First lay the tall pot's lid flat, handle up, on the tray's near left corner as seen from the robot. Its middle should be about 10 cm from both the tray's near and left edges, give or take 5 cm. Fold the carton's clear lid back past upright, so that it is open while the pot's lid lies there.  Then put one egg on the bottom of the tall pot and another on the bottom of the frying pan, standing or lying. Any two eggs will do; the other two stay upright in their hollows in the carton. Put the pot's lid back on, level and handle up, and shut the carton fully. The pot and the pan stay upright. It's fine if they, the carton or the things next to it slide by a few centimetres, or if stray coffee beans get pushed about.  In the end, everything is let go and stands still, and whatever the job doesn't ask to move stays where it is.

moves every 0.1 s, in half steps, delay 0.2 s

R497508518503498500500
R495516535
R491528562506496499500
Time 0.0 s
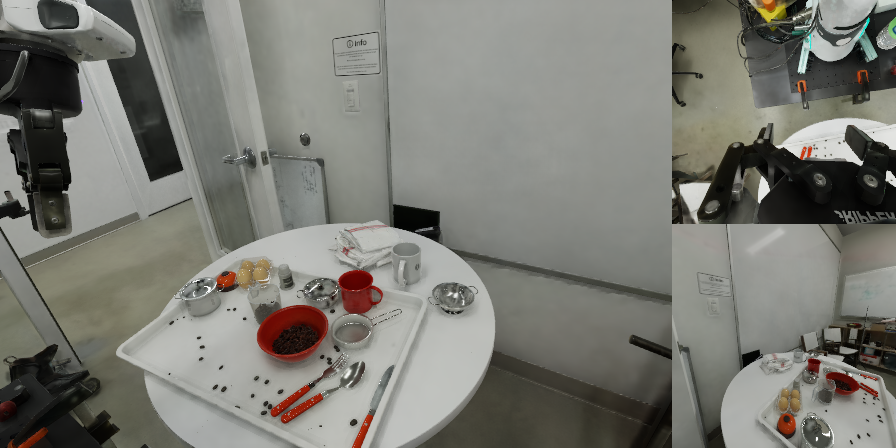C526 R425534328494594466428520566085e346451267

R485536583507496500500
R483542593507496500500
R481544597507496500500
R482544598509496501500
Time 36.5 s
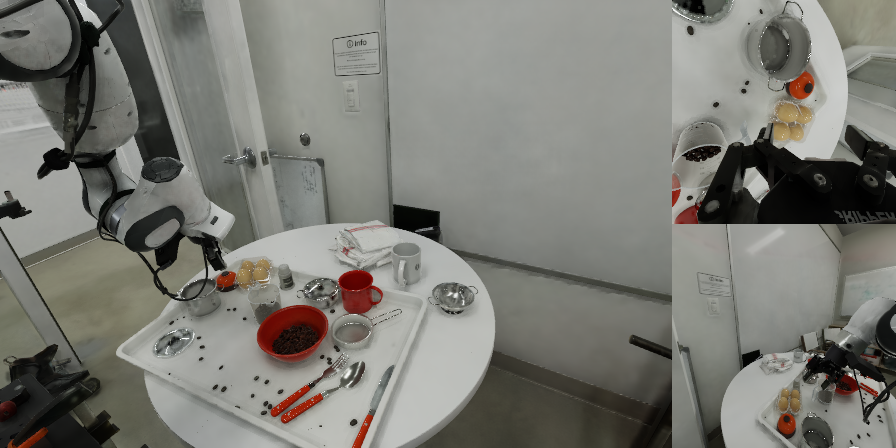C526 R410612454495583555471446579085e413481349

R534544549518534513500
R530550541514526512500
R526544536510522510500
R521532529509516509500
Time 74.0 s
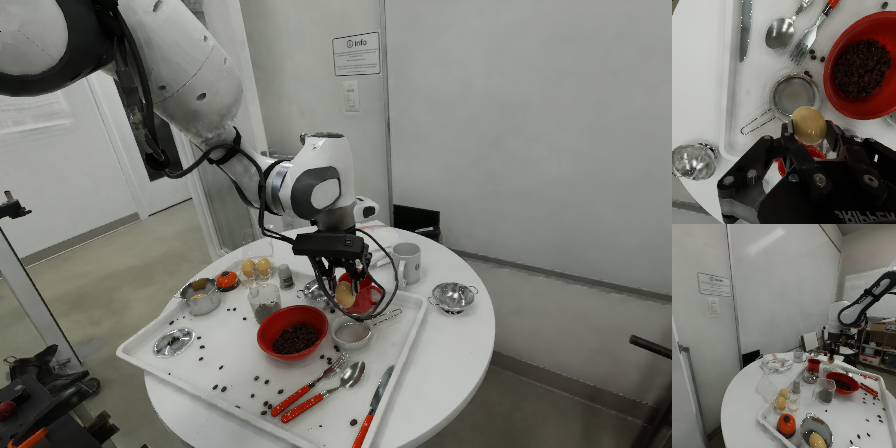C526 R490620411500600500405500530040e427485339

R497494498
hold
hold
hold
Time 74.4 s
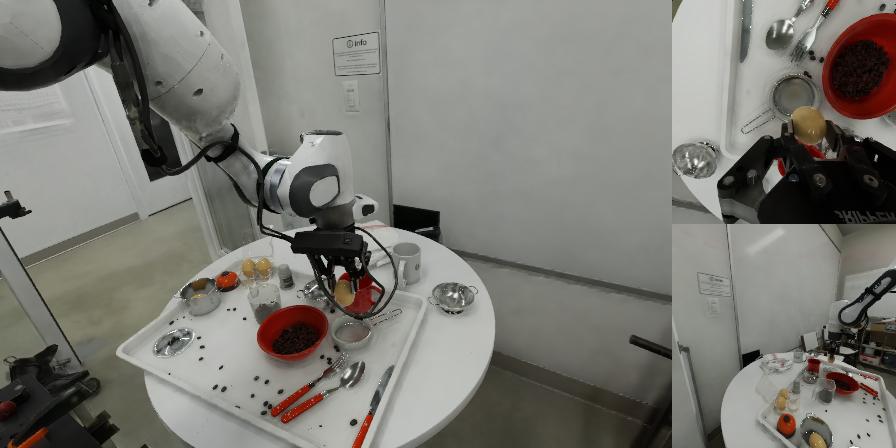C526 R490619411500600500405500530040e427484338

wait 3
R507516500
R512528496
R519558494
R526584494
R524602500
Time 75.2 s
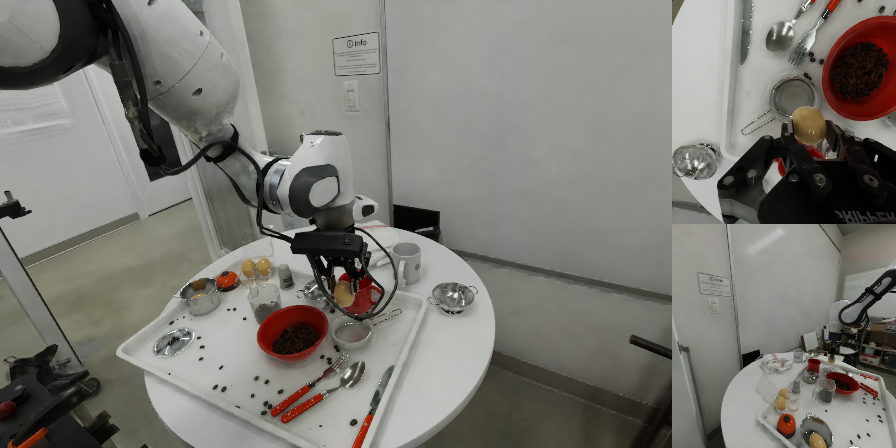C526 R490620409500600499405500530040e428486339

R524610507
R521594515
R522576518
R523558519
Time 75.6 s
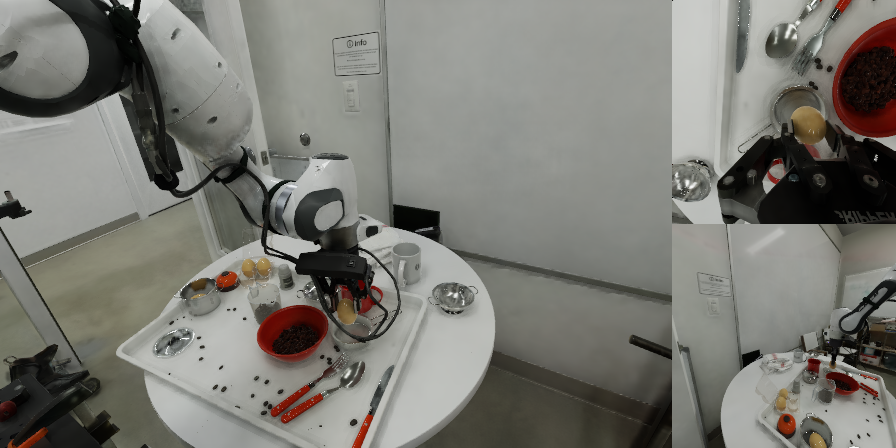C526 R490632407499600499405499531040e430491340

R522546518
R523534516
R520526514
R520520514
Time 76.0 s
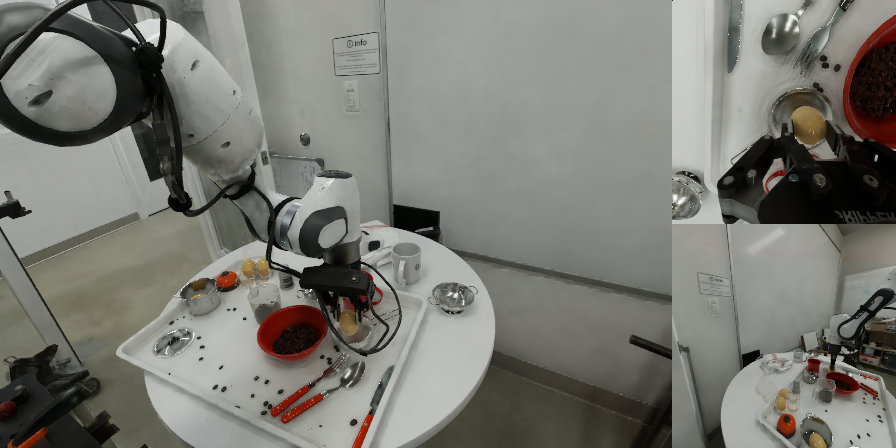C526 R490638407498600499405499531040e432497341

R518518513
R518516513500498497516
R516518512500498497516
R513516509500498497516
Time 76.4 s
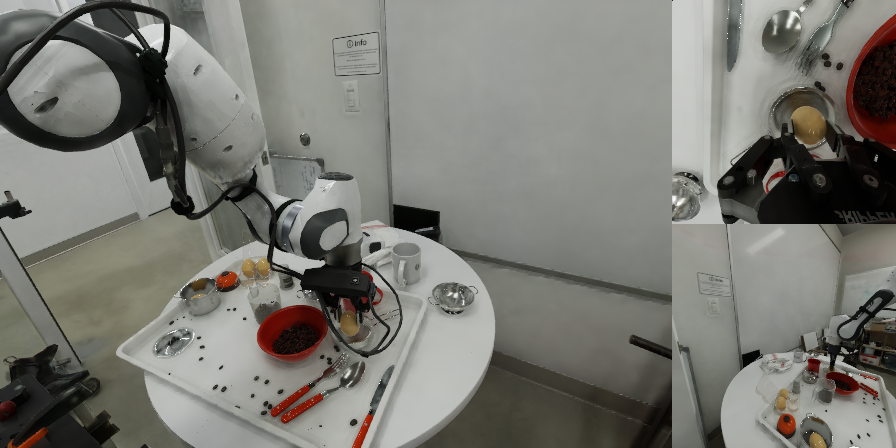C526 R491639408499600500405499531040e432498342

R508514506500498497510
R505508503
R502502504
hold
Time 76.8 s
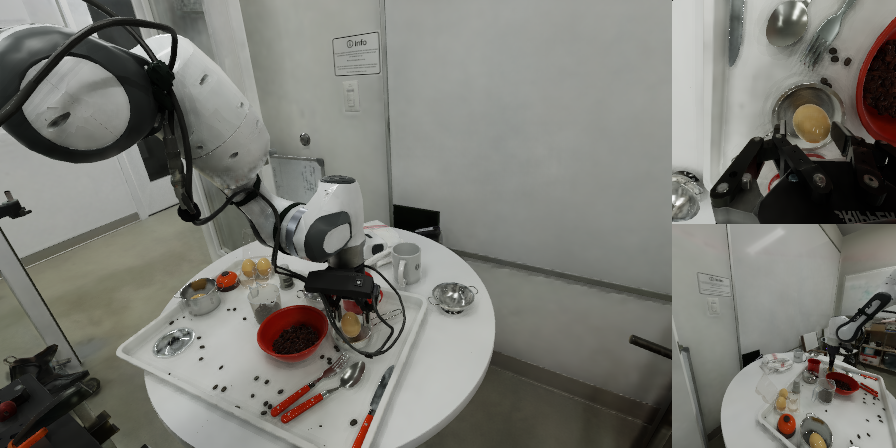C526 R493641409500600500405500530056e433500342

R500496500
R498496499
R498496496
R498496496
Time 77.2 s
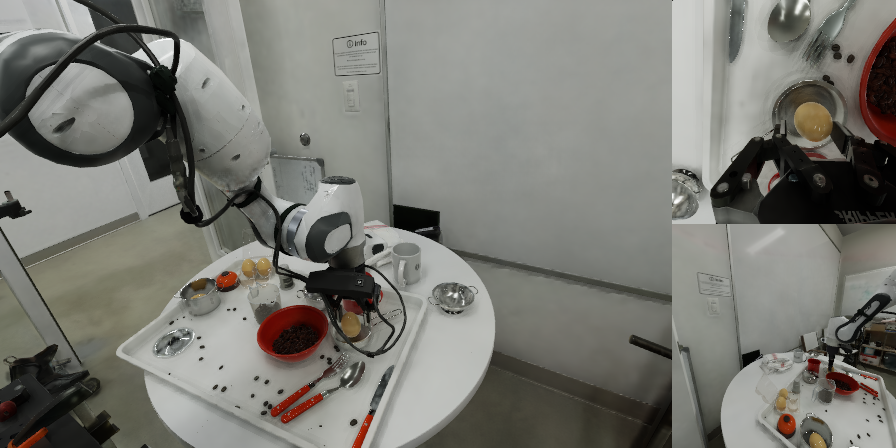C526 R493641410500600500404500530056e433501342

R498496496
R498476496
R498456496
R488418496
R475384494
R430374492498500503472
R389374490497498505472
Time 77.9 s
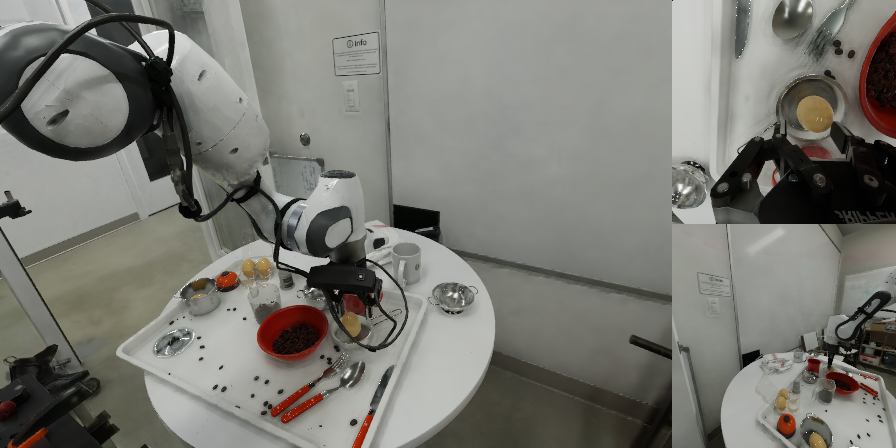C526 R495635411502600501405502530056e431496342

R366410486495496507475
R357444480495496507485
R362472476495496507494
R396488478498496503500
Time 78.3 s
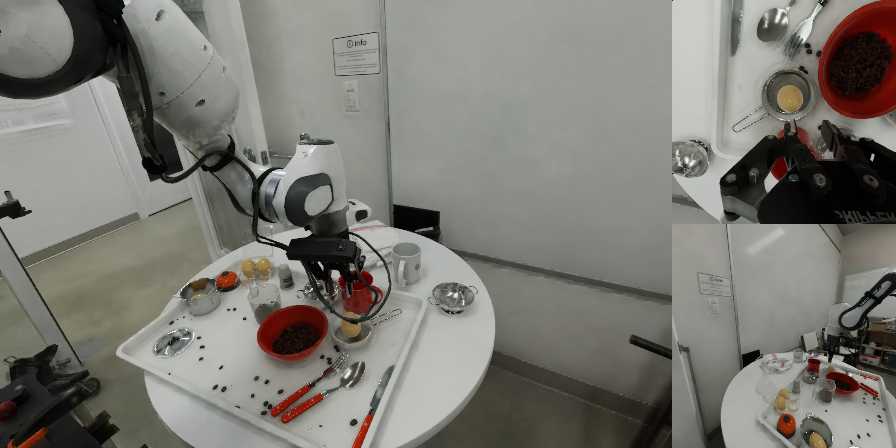C526 R482621414502600501404501529028e425484340

R403492481
R406492485499496502500
R396490488
R412488489499496502500
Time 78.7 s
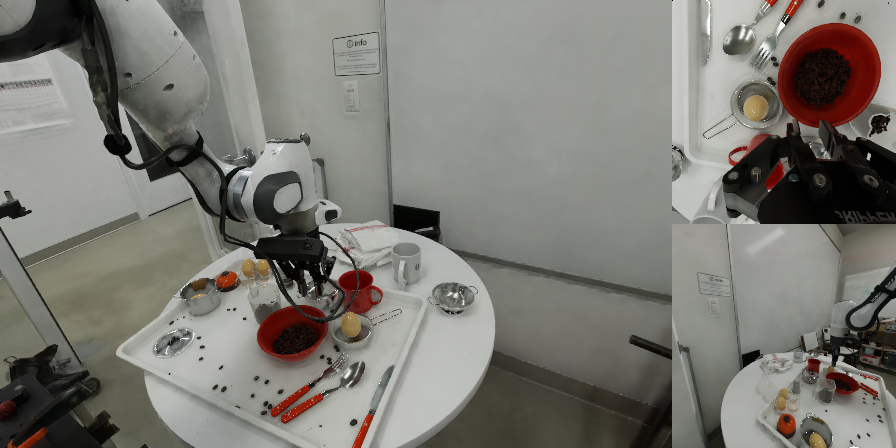C526 R468621413500600500404500527028e420478340

R408486491500496500500
R406486490500494500500
R396486490
R414486490
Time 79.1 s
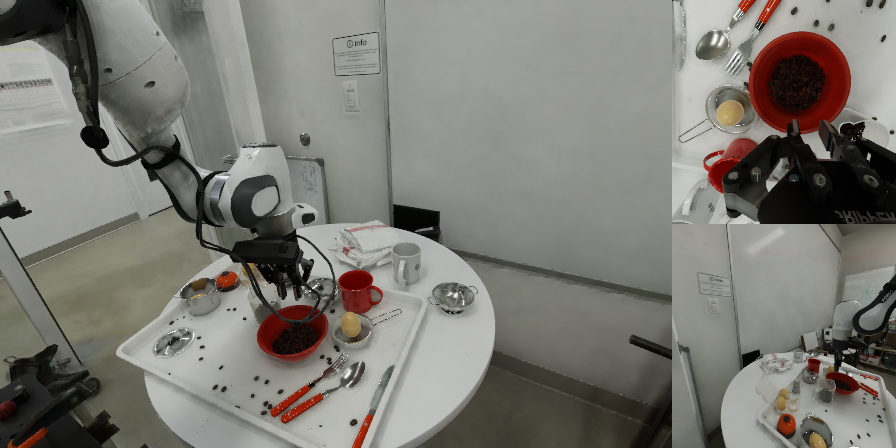C526 R456622413500600500403500525028e416475341

R411486491502496501500
R409486490
R399488490500496500500
R418486488
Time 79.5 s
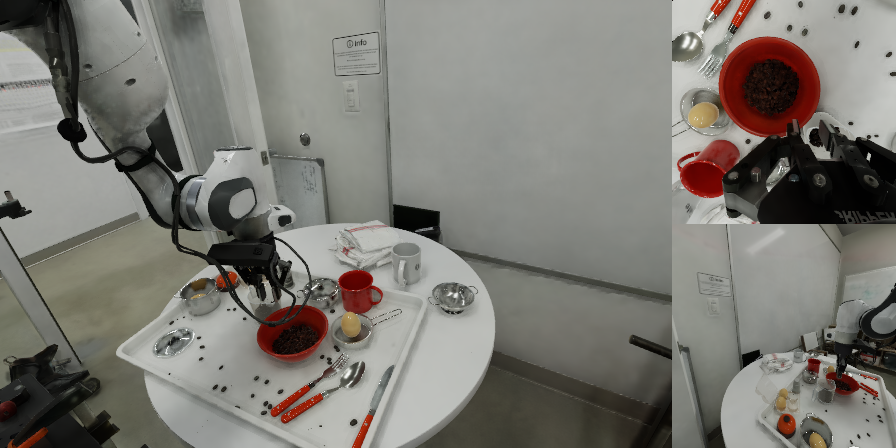C526 R444622414500600500403500523028e411473343

R414486490500496500500
R411486491500494500500
R402488489
R419488489
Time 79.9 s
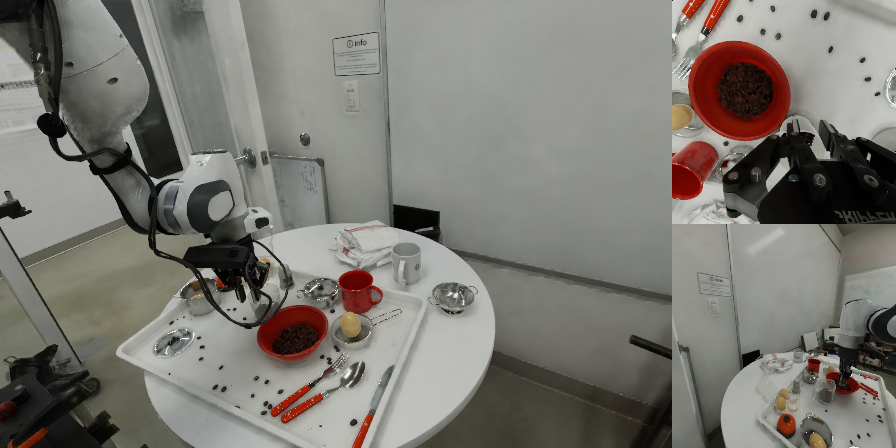C526 R432622415500600500402500521028e407471344

R416488490500496500500
R414486490
R404488491500496500500
R421488491
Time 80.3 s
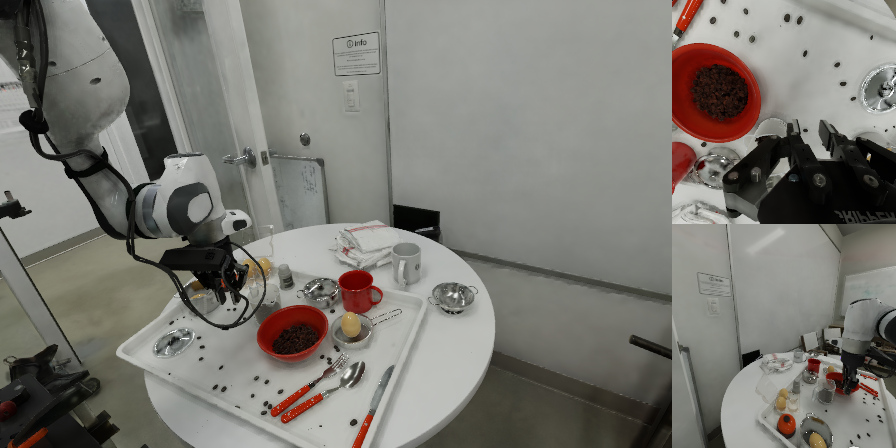C526 R420623416500600500402500519028e402469346

R419492489500496500500
R416496490500494500500
R409502490
R426500490
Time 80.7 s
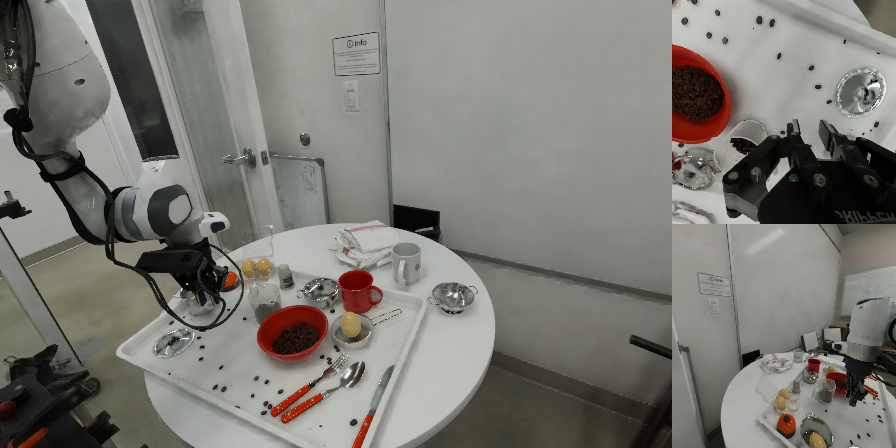C526 R407624416500600500401500517028e398468347

R428510491
R430522492
R434530493
R436542494
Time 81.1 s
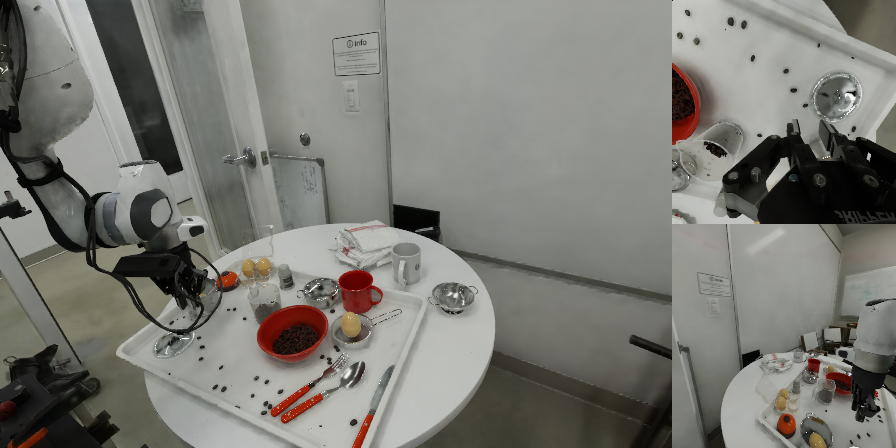C526 R396625417500600500401500515028e393469350

R443546494
R455546495
R465542497
R473536500
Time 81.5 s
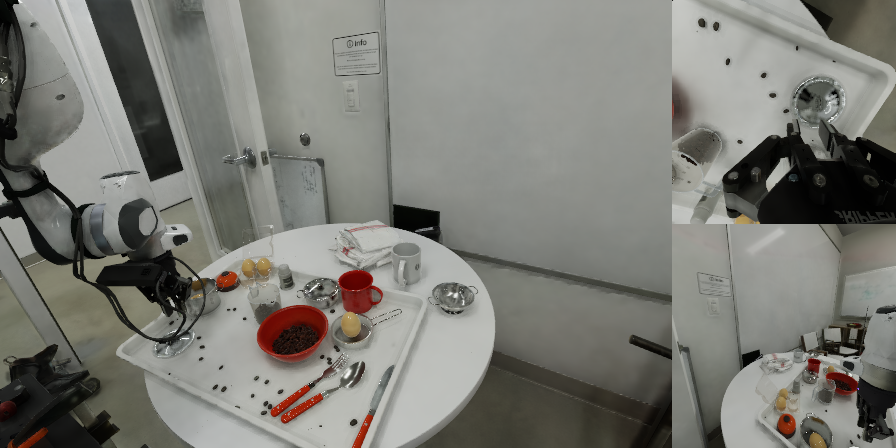C526 R386630416500600500401500515028e389471353

R485526504
R487522505
R488518506
R488518506
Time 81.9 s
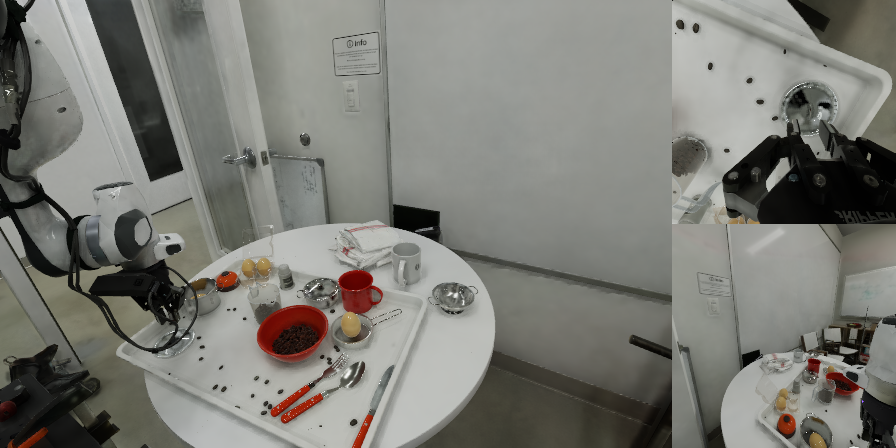C526 R382634415500600500401500515028e387474356

R487520505
R485520504
R485520504
R490516503
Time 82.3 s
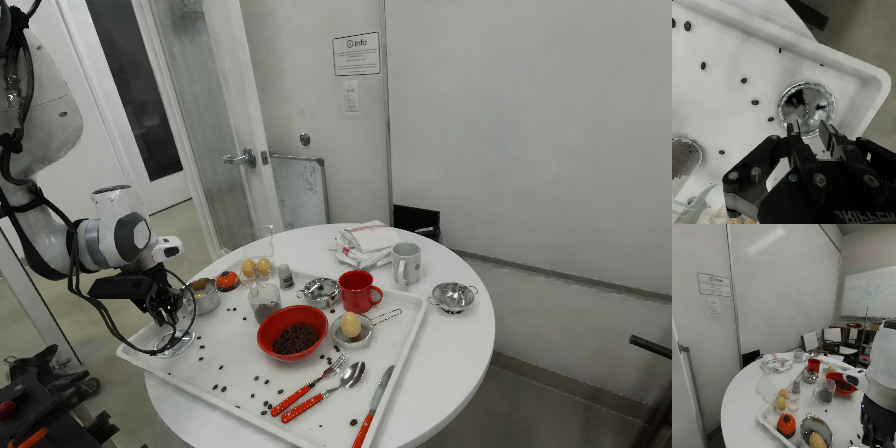C526 R380636416500600500401500515028e386475358

R495512504
R499508504
R500506503
R500506503
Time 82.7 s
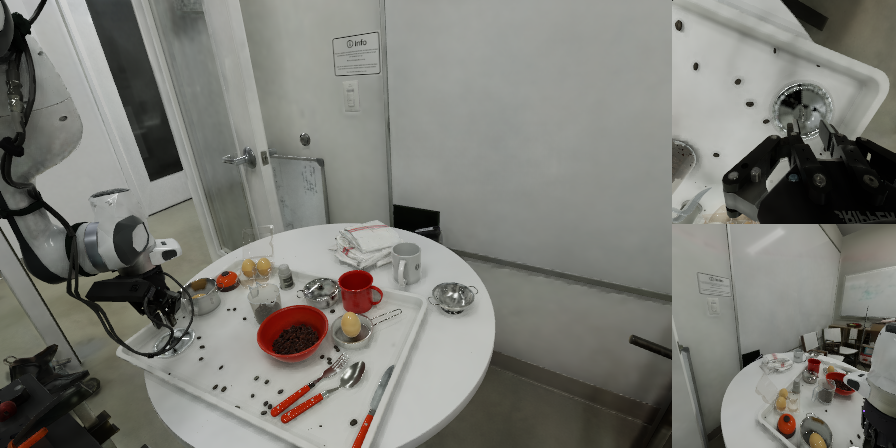C526 R379637416500600500401500515028e385476359

R499506502
R499506502
hold
hold
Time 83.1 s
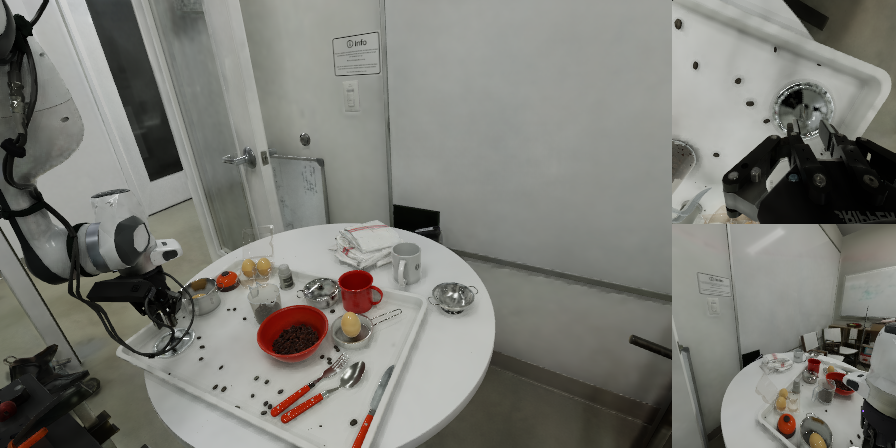C526 R379638416500600500401500515028e385477359

hold
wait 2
R500514500500496500500
R501526498500494500500
R500534500500494500500
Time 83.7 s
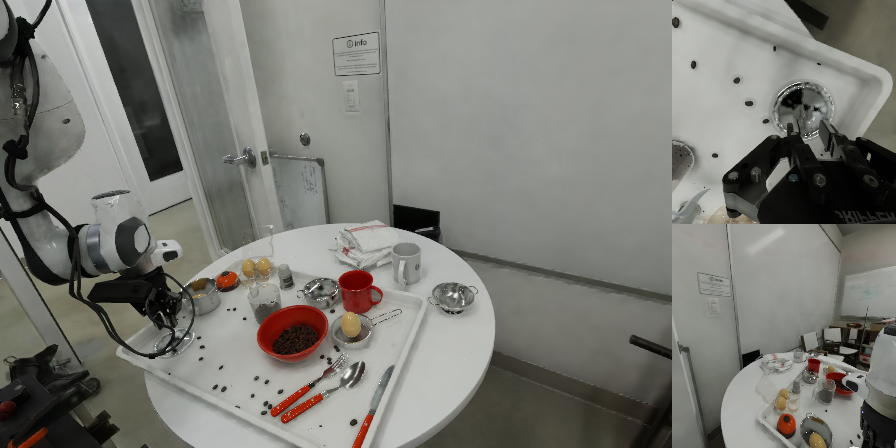C526 R379638416500600500401500515028e385478360

R500536500
R500534503
R500530503
R500522503500496500500
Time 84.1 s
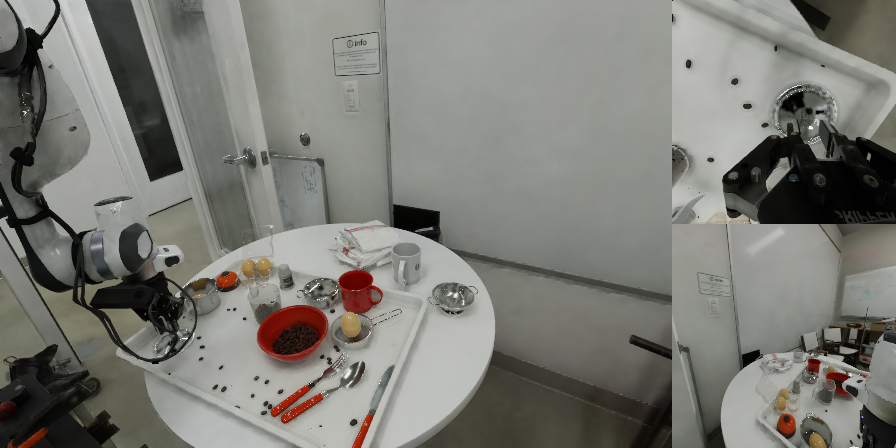C526 R379643416500600500401500513028e385480362

R500520503
R500518503
R500520503
R500516503
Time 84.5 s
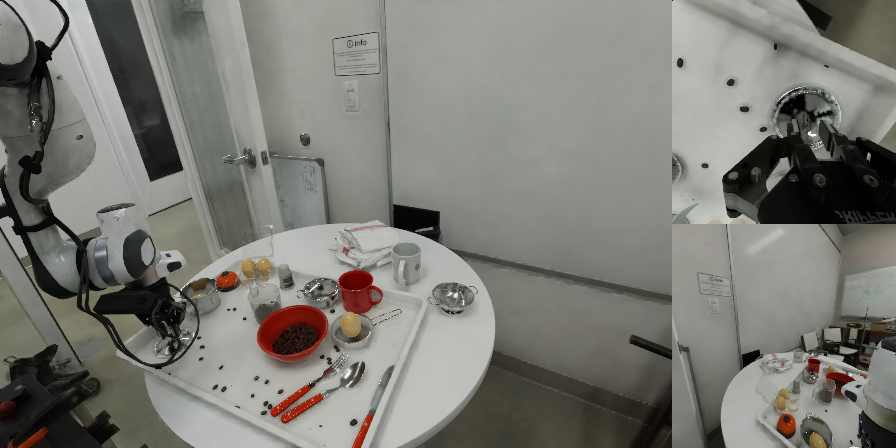C526 R379646416500600500401500512028e384483363

R500512503
R500506503
hold
hold
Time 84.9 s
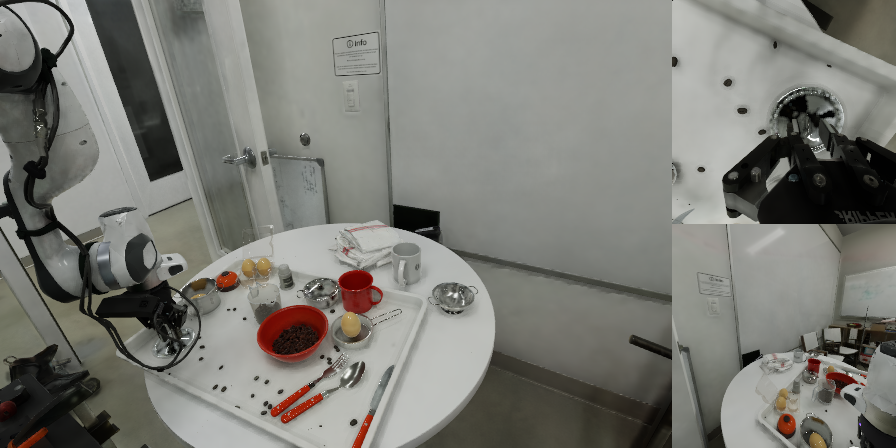C526 R379648416500600500401500512028e384485364

hold
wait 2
R501500498500498500472
R501500498500498500472
R501500498500498500475
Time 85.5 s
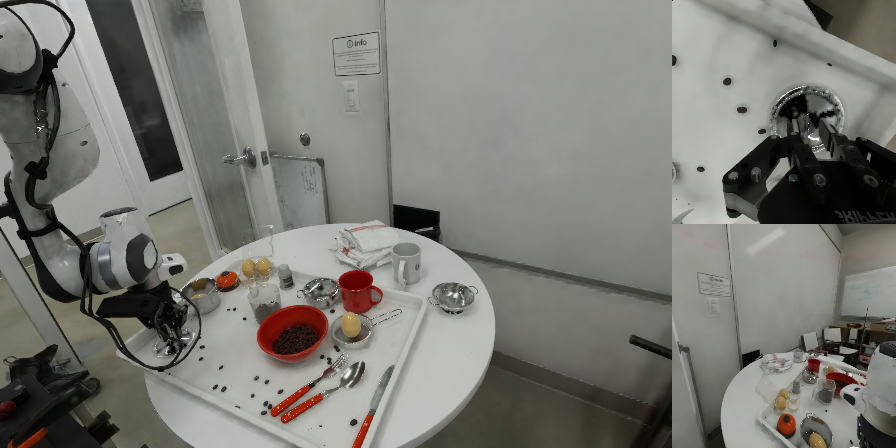C526 R379648416500600500401500512026e384485364

R500500500499500502484
R498500499499500502494
hold
hold
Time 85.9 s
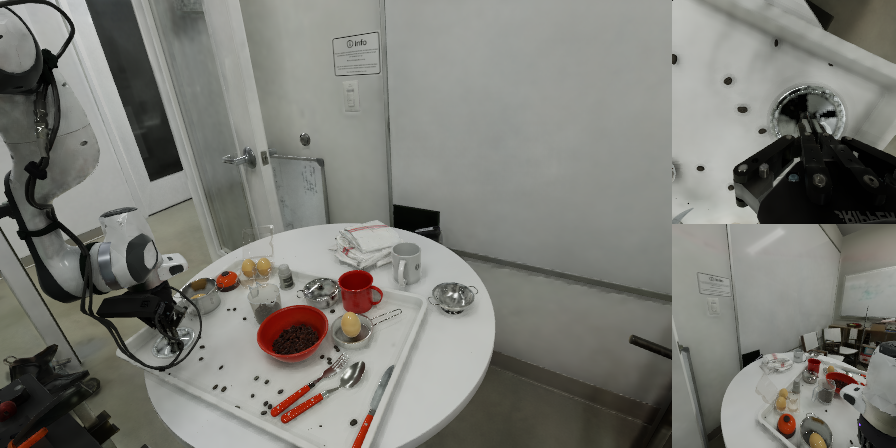C526 R379648416500600500401500511003e384485364

hold
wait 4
R498482499
R498462499
R501424498
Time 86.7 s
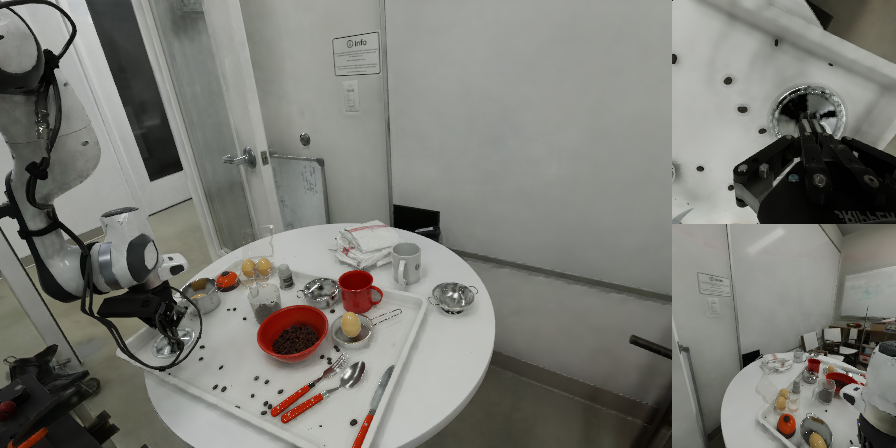C526 R379648416500600500401500512003e385484364

R502388497
R506366502500502497498
R508358503500504497498
R511386513497520498498
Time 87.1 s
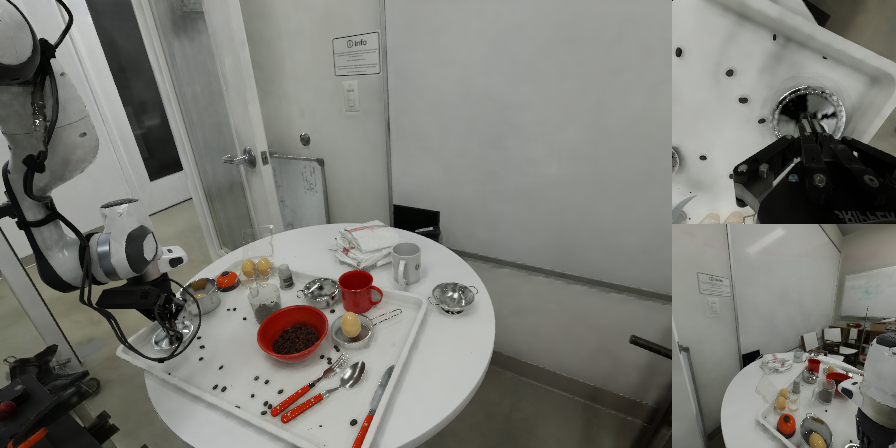C526 R379639420499600501401499512003e387480360

R514416522497534498498
R515452538496546499498
R517476556497552500498
R515488572498556499498
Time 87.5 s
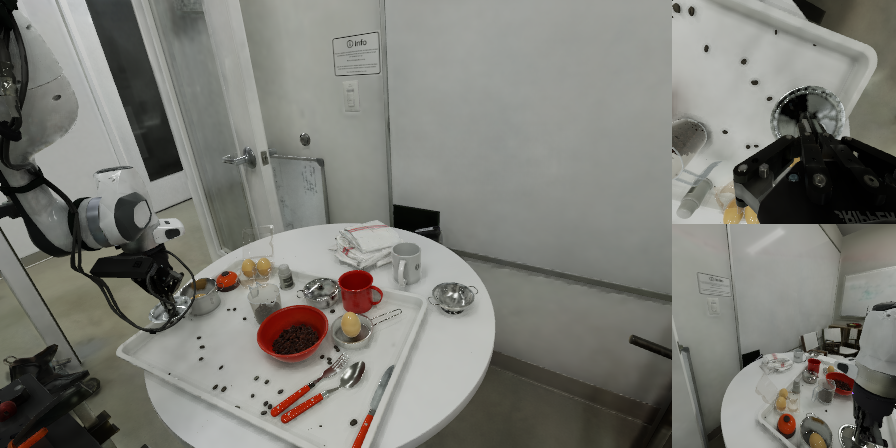C526 R382626424499600501403499523003e387472355

R515498582498558499498
R515504586497556498498
R515510582497554498498
R513510568497542498498
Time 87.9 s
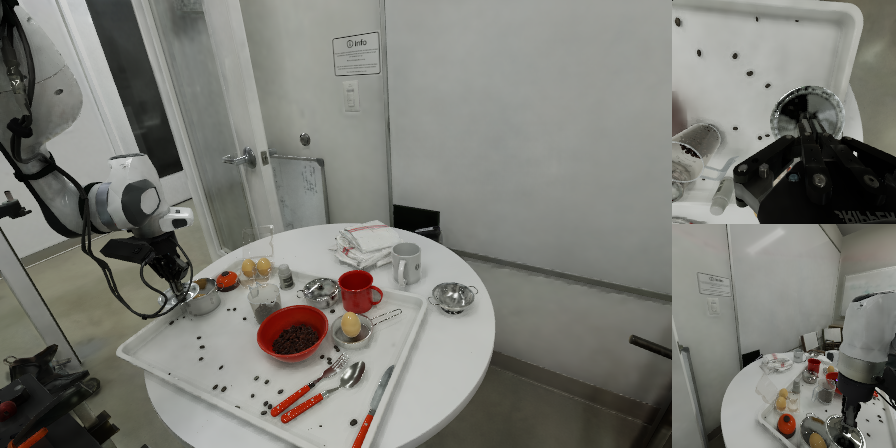C526 R385623435499600501412498547003e387473356

R510512559497538498498
R510510549497536498498
R509508543498532496498
R507506539498528496498
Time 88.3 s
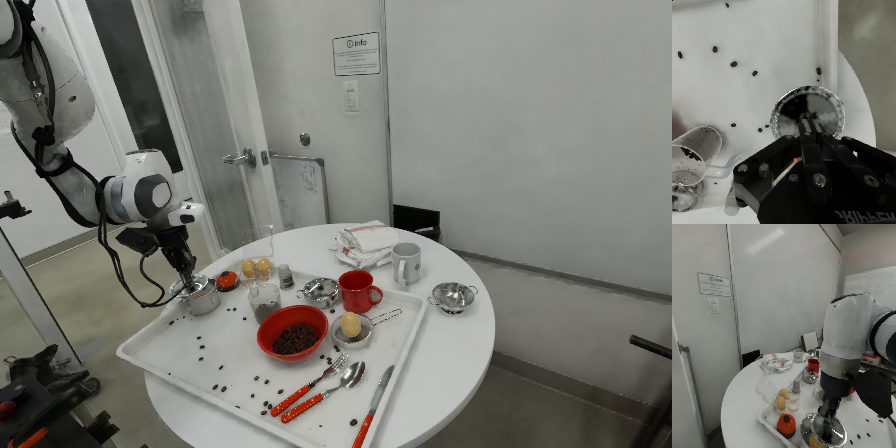C526 R387624444498600501422498563003e386478360

R503504527498522496498
R502508518498516496498
R501512513498510496498
R500516510498508496498
